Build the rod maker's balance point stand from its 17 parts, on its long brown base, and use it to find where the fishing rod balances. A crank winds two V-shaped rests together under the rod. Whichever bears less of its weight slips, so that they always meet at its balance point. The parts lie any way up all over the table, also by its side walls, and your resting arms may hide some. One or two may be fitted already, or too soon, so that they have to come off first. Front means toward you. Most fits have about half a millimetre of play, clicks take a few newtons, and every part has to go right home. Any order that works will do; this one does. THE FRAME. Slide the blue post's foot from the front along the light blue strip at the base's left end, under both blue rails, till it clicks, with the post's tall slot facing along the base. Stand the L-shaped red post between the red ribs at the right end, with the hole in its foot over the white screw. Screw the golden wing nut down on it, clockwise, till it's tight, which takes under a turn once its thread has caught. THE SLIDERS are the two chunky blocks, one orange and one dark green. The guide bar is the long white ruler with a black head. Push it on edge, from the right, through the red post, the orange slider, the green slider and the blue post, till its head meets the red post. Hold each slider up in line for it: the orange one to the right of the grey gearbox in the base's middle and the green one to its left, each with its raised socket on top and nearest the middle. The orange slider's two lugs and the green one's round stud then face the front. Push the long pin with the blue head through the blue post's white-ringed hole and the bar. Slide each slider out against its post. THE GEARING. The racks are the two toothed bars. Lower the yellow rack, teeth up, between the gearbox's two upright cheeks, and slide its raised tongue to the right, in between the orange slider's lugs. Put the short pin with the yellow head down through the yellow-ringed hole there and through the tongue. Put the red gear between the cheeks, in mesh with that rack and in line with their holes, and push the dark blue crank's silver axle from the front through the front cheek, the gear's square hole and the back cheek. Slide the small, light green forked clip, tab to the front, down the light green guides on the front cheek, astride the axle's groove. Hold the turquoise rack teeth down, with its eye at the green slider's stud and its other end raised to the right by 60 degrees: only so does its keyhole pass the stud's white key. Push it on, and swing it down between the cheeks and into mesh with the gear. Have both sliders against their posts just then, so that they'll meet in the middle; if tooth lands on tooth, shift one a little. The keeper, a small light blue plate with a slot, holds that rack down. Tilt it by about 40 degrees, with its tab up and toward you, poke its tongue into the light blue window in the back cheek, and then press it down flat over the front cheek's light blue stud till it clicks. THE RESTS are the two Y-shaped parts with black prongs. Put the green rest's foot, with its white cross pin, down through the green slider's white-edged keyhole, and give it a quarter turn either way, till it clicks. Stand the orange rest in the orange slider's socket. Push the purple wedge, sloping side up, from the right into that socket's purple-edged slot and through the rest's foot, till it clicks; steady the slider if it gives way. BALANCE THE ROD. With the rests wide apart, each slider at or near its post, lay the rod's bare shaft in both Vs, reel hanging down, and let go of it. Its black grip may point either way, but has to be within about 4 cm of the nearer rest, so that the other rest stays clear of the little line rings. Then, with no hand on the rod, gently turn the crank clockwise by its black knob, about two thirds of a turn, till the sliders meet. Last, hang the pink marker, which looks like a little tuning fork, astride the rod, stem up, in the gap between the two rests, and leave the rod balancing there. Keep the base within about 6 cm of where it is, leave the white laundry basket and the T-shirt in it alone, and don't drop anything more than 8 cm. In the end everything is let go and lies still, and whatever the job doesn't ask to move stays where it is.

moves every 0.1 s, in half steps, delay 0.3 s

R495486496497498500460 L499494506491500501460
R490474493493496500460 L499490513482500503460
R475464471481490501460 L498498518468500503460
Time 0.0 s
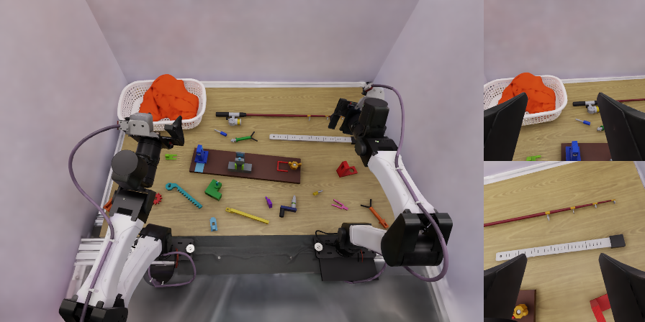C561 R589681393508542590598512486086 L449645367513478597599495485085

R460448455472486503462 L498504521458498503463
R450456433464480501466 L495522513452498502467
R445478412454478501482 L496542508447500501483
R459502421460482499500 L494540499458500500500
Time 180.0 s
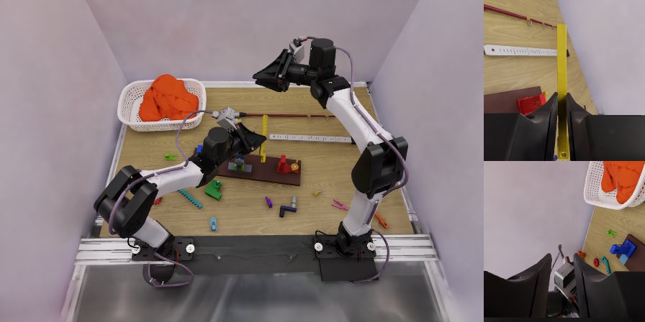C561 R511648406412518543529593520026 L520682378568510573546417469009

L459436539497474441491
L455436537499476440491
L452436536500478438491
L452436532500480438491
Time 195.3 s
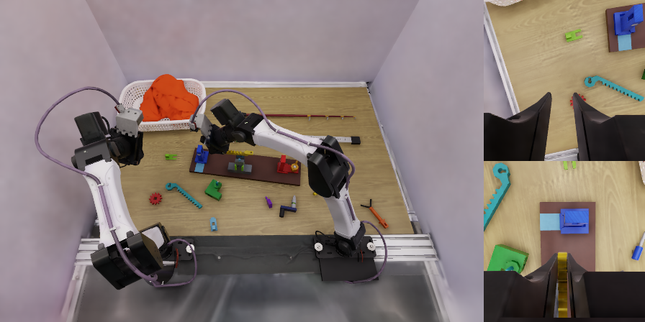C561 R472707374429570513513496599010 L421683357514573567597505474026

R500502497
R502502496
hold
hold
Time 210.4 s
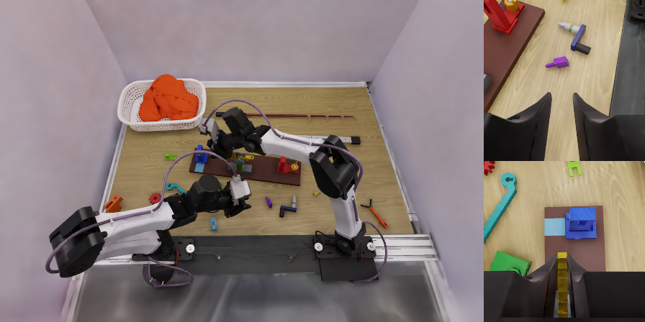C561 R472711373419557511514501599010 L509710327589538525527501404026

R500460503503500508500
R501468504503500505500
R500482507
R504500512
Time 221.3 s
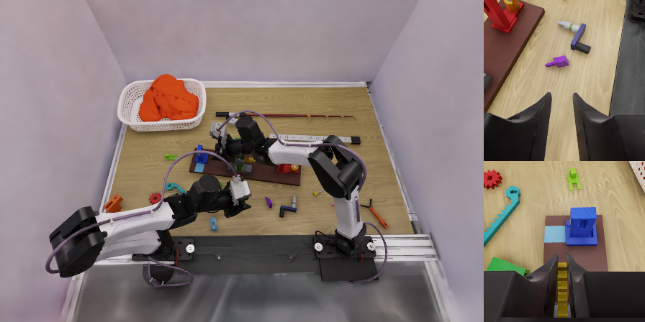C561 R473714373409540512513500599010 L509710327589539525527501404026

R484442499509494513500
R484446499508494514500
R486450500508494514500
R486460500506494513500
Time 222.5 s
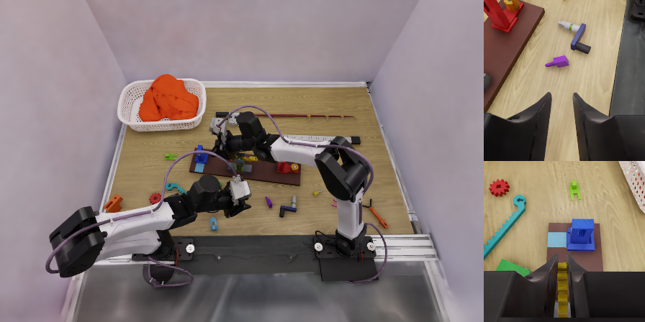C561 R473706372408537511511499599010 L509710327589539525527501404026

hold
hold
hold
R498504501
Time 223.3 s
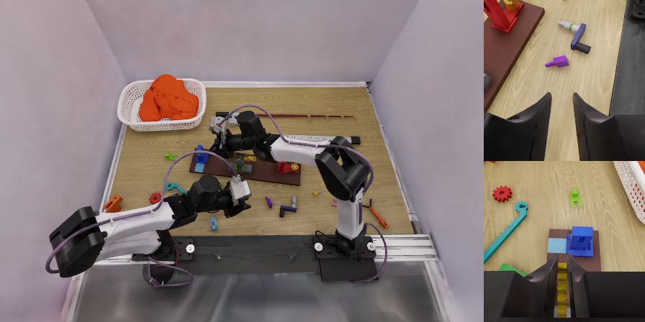C561 R472705372406534510510497599010 L509710327589539525527501404026

R502504503499506498500
R503498505498510501500
R503502505498508501500
R507506503497506500500
R508516501497504495500
R512522499495502493500
R512526499497502492500
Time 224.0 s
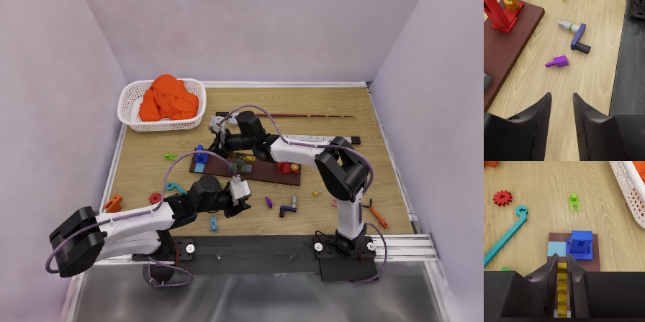C561 R470703372406532511510497599010 L509710327589539525527501404026

R512530499496500491500
R512530499496500491500
R512528499494500492500
R512528499494502492500
R512528499494502492500
R512528499494502492500
R512528499494502492500
R512526499494502492500
R510526497495502493500
R510524497495502493500
R510524497495502493500
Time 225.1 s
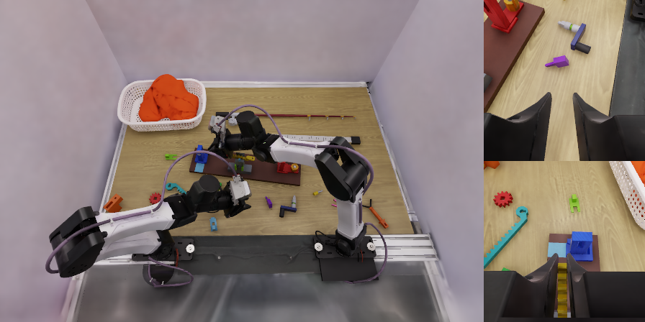C561 R471703372406532511510497599010 L509710327589539525527501404026

R510524497495502493500
R509524499495502493500
R508522497495500493500
R508520497495500493500
R505516497495500496500
R504516495
R504514495
R501512494
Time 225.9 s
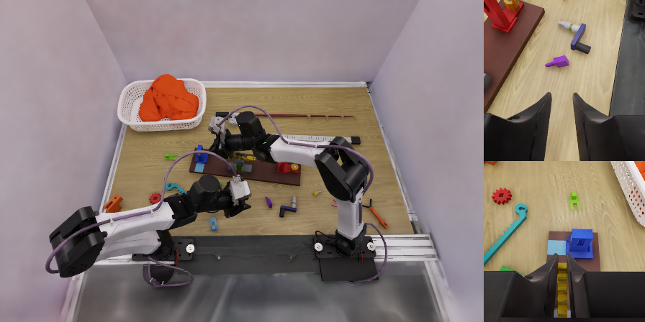C561 R471704372406533511510496599010 L509710327589539525527501404026

R502510496
R501510494
R502510496
R501508494
R502508496
R501506494
R502506496
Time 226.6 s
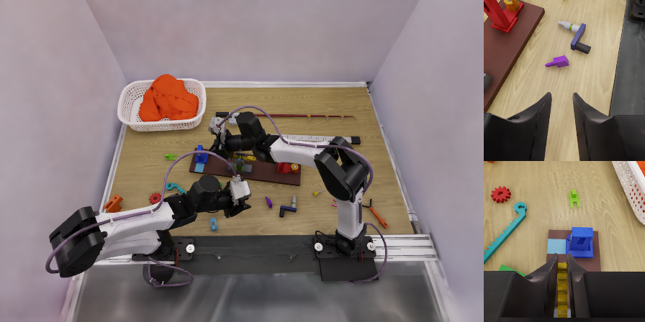C561 R471705372407534511511497599010 L509710327589539525527501404026

R501504494
R502504496
R502504496
R502504496
R501504494
R501504494
R502502496
R502504496
R502502496
R503498493
R503494493497496500500
R504494495499498508500
R504492495499498516500
R505490494497498524500
R502482496498498528500
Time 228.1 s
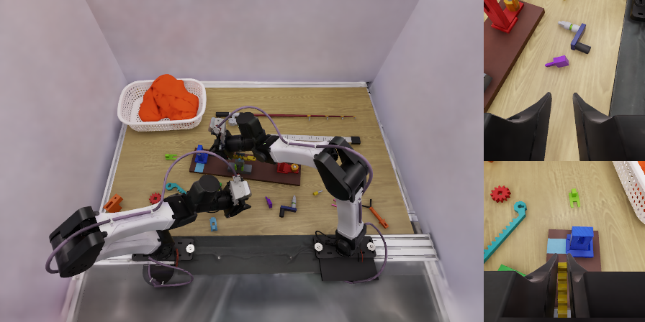C561 R471705372406534511511496599010 L509710327589539525527501404026

R497474495500496534500
R490462497505496538500
R487450502507496541500
R487456502507498541500
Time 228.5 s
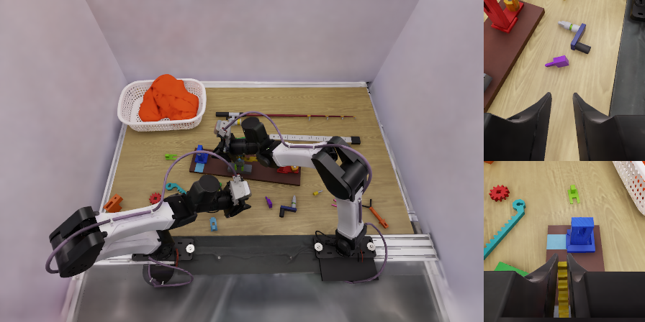C561 R474710372405528513514501599010 L509710327589539525527501404026

R487462502508498539500
R488468504508498536500
R490476503507500527500
R491482501506500518500
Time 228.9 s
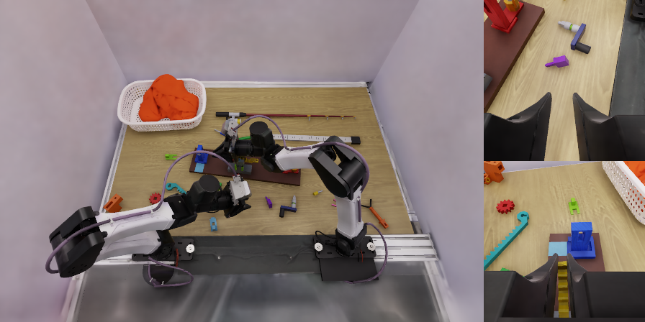C561 R474707372402515513513502599010 L509710327589539525527501404026

R492488503504502509500
R492492503503500508500
R492494503502500506500
R492494503503500505500
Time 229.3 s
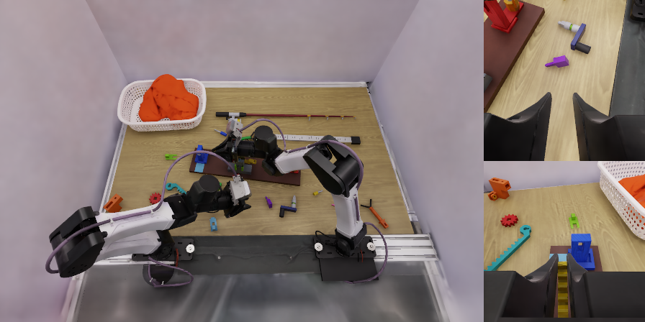C561 R474704372401503513513501599010 L509710327589539525527501404026

R492494503
R494496502
R494496502
R495496503
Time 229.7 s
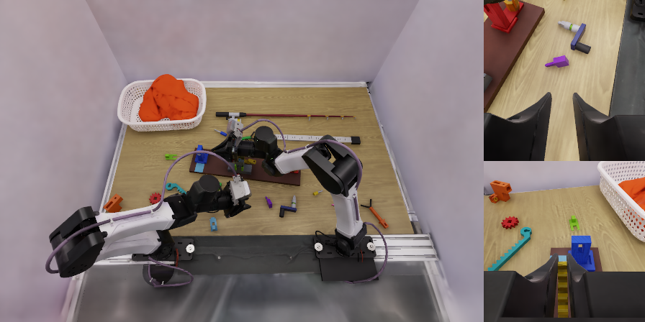C561 R474704372401502512512501599010 L509710327589539525527501404026

R495496503
R495496503
R495498503
R495496503
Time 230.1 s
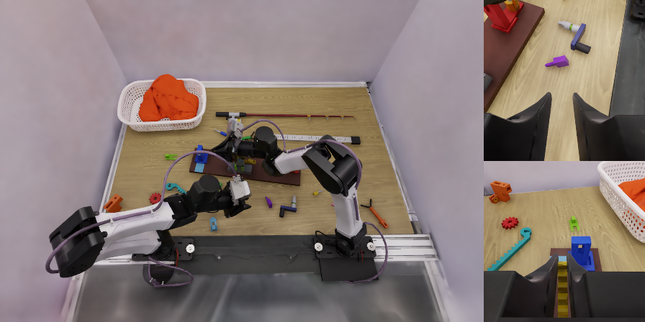C561 R474704372401501512512500599010 L509710327589539525527501404026

R495496503
R495498503
R495496503
R495496503502502506500
R498496504504502512500
R498496504504502519500
R500498503503502522500
R504502502502502523500
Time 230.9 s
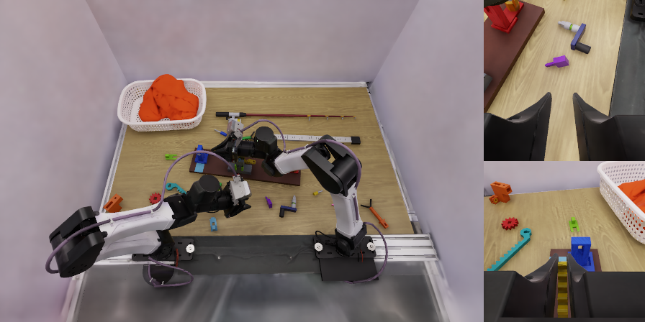C561 R473703372401498512512500599010 L509710327589539525527501404026

R507506500501504522500
R510508503499504523500
R511512502498504521500
R510518503496504512500
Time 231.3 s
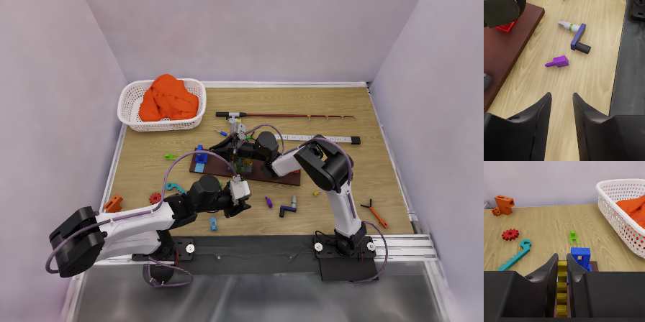C561 R472701372402485511511497599010 L509710327589539525527501404026

R508524504494504502500
R505530504490502497500
R503532505491502494500
R503534505490502493500
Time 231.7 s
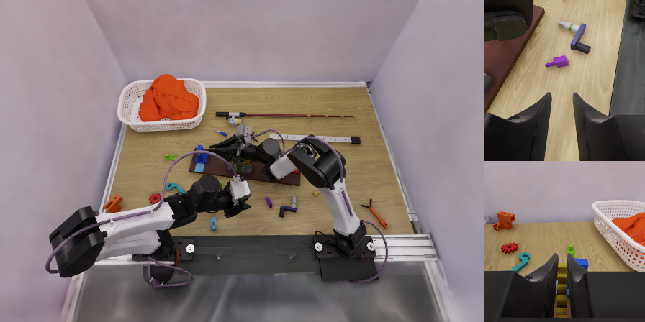C561 R473698372404473511513495599010 L509710327589539525527501404026

R503534505490502493500
R503534505490502493500
R503534505490502493500
R503534505490502493500
R503534505490502493500
R503534505490502493500
R503534505490502493500
R503534505490502493500
R503534505490502493500
R502526503491502494500
R501508502498500497500
R500500500499500498500
hold
hold
hold
hold
hold
R500502503
R500502503
R500504503
R500502503
R500504503
R501502504
R501502504
R500504503
R500504503
R501502504
R501502504
R500502503
R501502504
R501502504
R501502504
R500502503
R498500501
R500500500
hold
hold
hold
hold
hold
R500494500500500500500
R501488502500500503500
R502480503497502502500
R502480503
R502480503
R502482503
R502480503
R502482503
R502482503
R502482503
R502482503
R502480503
R502482503
R502482503
R502480503
R501480502
R502482503
R501486502
R500494500500500500500
R500500500
hold
hold
hold
hold
hold
R501500502499502498500
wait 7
R500498500
hold
hold
hold
hold
hold
R500500500499500498509
hold
hold
hold
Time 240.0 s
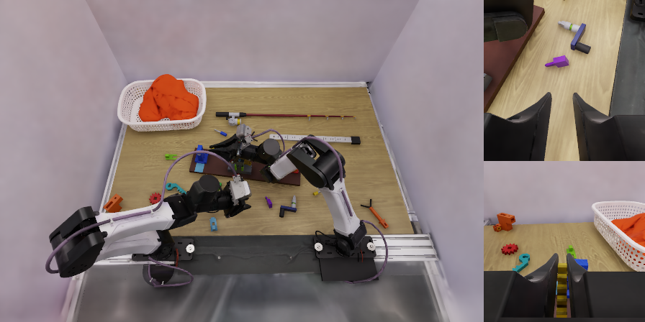C561 R473698372404473511513495599010 L509710327589539525527501404026

hold
R500500503498502494500
R502500503497502490500
R502502503497502485500
R502498503497502482500
R503498505496502481500
R505496504498502480500
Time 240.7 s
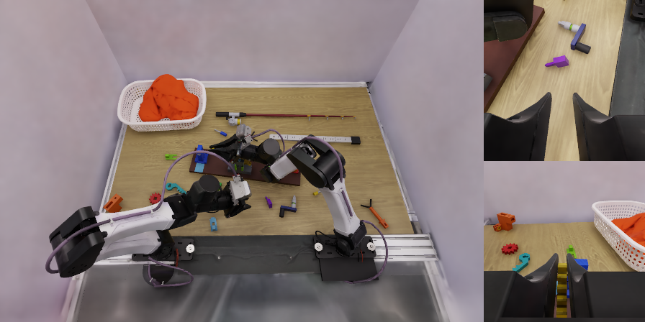C561 R473699372404475511513496599010 L509710327589539525527501404026

R508494504498502480500
R508490504500502480500
R511486505500504480500
R511484505502502482500
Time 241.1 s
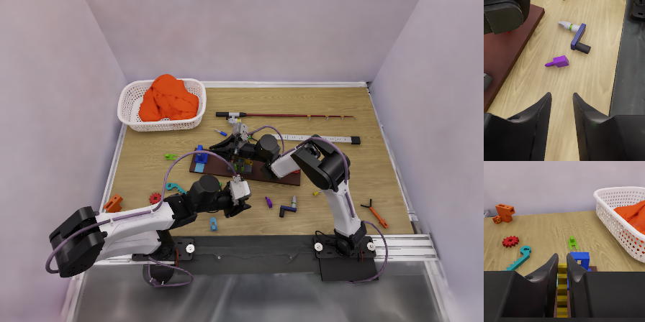C561 R472701372402485512512499599010 L509710327589539525527501404026

R509480506502502482500
R508478504503502483500
R507476503501502484500
R508474504502502486500
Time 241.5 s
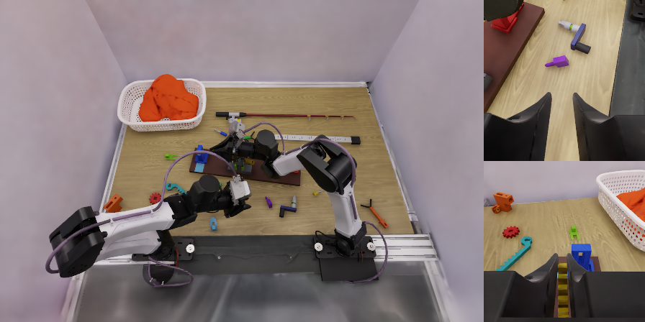C561 R473702372401495513513501599010 L509710327589539525527501404026

R506470505503502490500
R506466505505500497500
R505464507507500500500
R503462505508500501500
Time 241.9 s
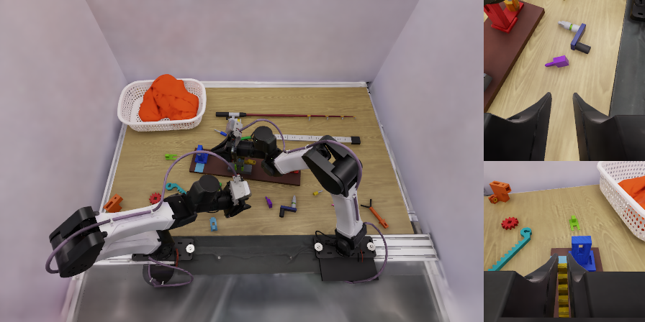C561 R473704372401504513513502599010 L509710327589539525527501404026

R503460505507500503500
R503460505508500504500
R501460504509500506500
R498460501507500507500
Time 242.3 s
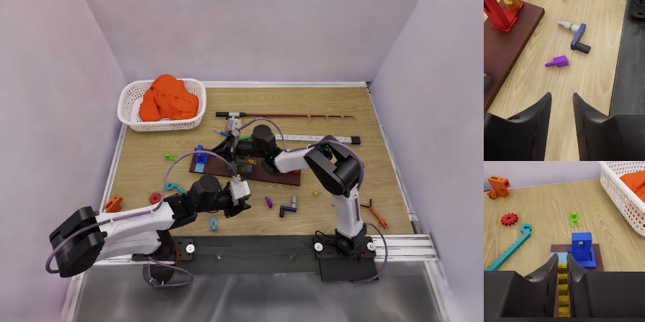C561 R474705372401507513513503599010 L509710327589539525527501404026

R497464502509500509500
R497466502509500509500
R496470505509500509500
R495472503509500509500
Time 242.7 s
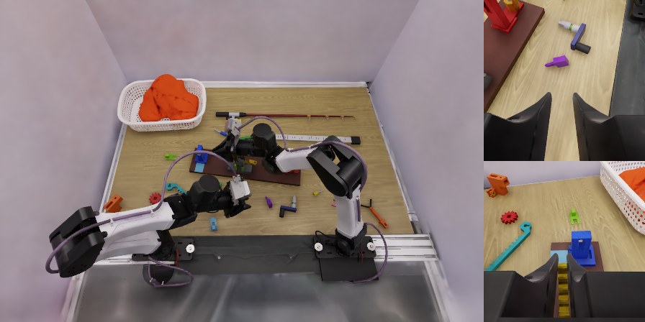C561 R474704372401508513514503599010 L509710327589539525527501404026

R495472503509500509500
R496474505509500509500
R496476505507500507500
R496484505506502505500
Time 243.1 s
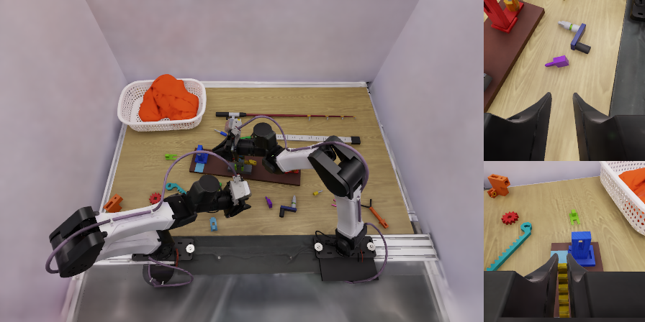C561 R474703372401508513513503599010 L509710327589539525527501404026

R496492505
R499498506
R499502506
R500504503
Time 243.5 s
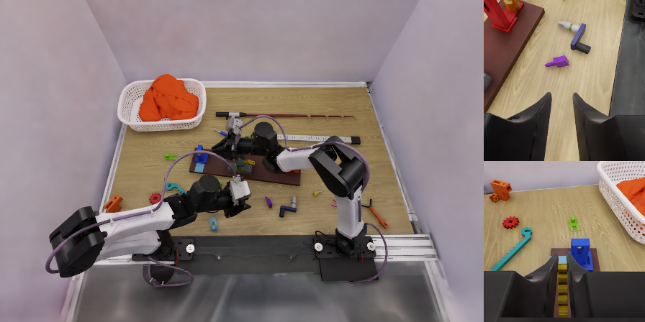C561 R474700372401504512512499599010 L509710327589539525527501404026

R500504503
R500504503
R500504503
R500506503
R501508502
R501508502
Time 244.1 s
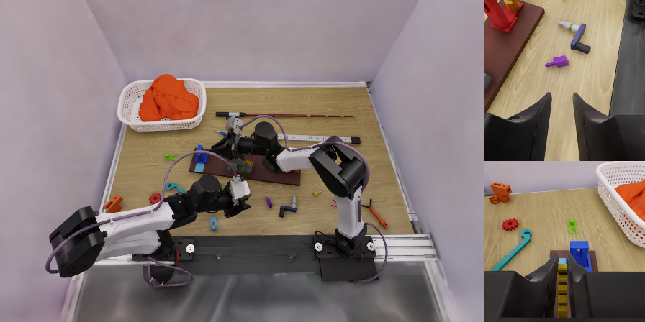C561 R474699372401503513512499599010 L509710327589539525527501404026

R501506502
R500510503496500491500
R498512501496500483500
R498514501494500475500
R499514498495500469500
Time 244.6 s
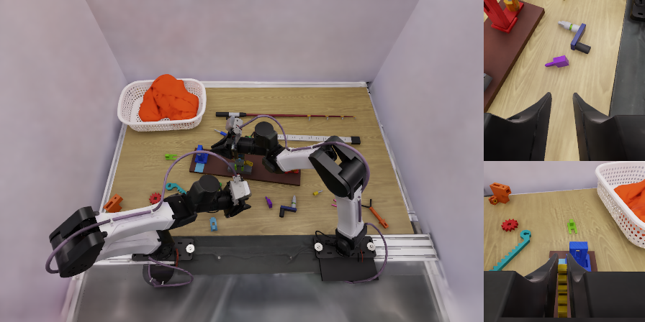C561 R474699373401504513513499599010 L509710327589539525527501404026

R500514497497500465500
R499518496499500464500
R501520494499500464500
R502520496498500462500
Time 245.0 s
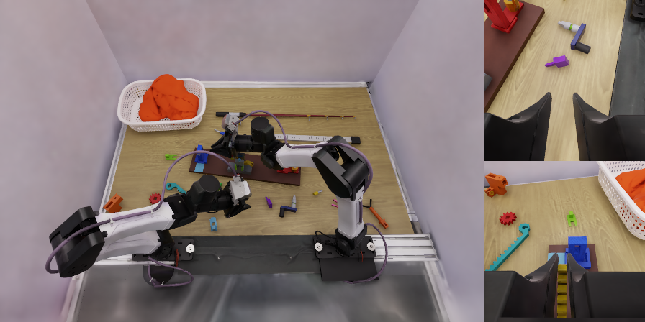C561 R473701374402516513513501599010 L509710327589539525527501404026

R504524495498500462500
R504524495496500463500
R505528494496500463500
R505532494495500462500
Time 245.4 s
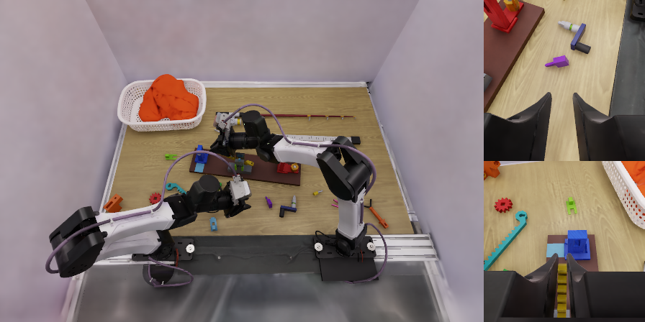C561 R473702374406531513513501599010 L509710327589539525527501404026

R502542496495500462500
R499556496494498460500
R497570495494498460500
R497578495494498460500
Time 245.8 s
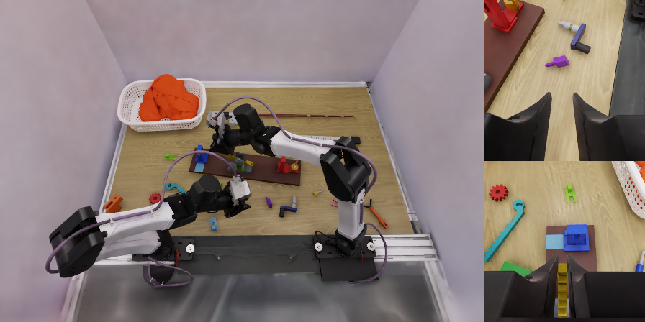C561 R473701374412545513514499599010 L509710327589539525527501404026

R499580496493498463500
R501582494494498467500
R502582496492498471500
R504584495493498473500
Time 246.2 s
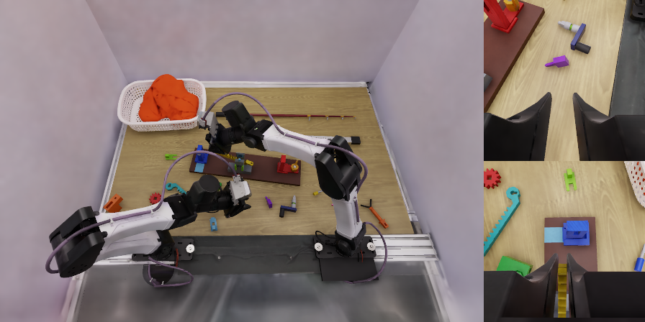C561 R471705374419557512514499599010 L509710327589539525527501404026

R504584495493500476500
R505586494494500477500
R508574494494500482500
R508570494493498483500
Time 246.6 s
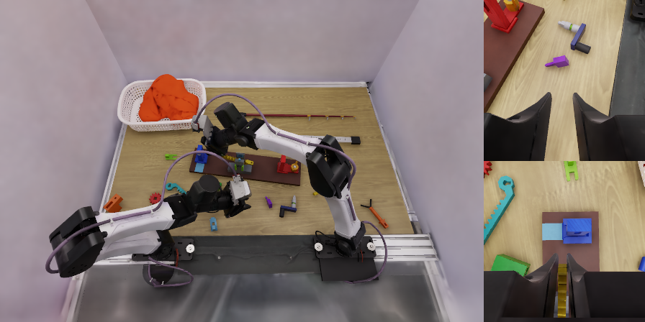C561 R469710374424564511514498599010 L509710327589539525527501404026

R508566494494498485500
R508566494495498486500
R508566494495498486500
R508566494495498489500
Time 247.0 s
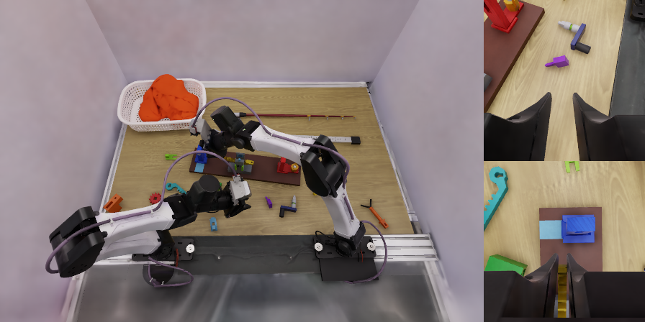C561 R469714374426567511514499599010 L509710327589539525527501404026

R508562494495498489500
R507562493496498491500
R507562493496498491500
R507560493496498491500
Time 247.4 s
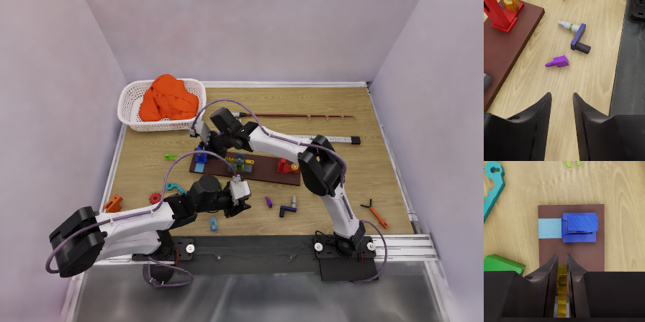C561 R469717374428568511514499599010 L509710327589539525527501404026

R507560493496498491500
R507558493497498492500
R507556493497498492500
R507554493497498492500
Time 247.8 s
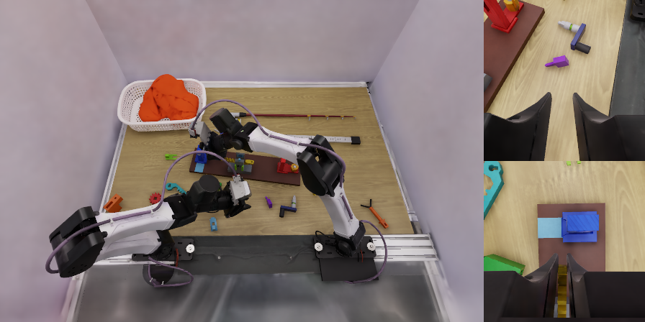C561 R469718374428568511514499599010 L509710327589539525527501404026

R505548494497498492500
R505534494497498495500
R502514496
R498496497
